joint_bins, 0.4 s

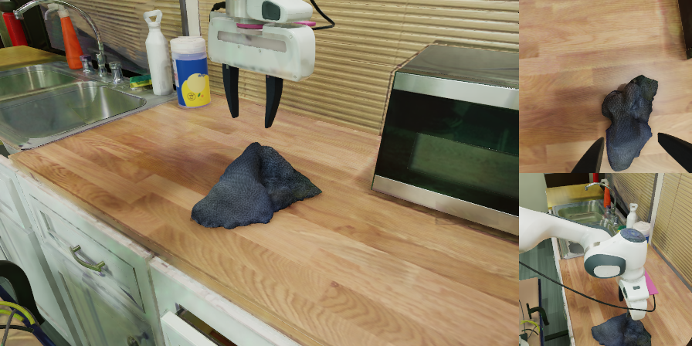R joints -23 -7 12 -125 2 118 39, 498 -94 162, -1 1 -100, -9 -100 -1, 69. Camera 33 -436 387, 71 49 -51, 57 -82 1

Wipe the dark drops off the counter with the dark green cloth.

129 128 127 128 128 128 128 199
